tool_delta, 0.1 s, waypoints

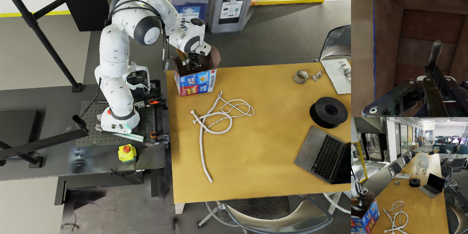R 103 1127 916, -1 100 -6, -32 6 95, 9. Camera 1319, 0 89 45, 100 1 0

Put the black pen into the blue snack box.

R496500553515511500491
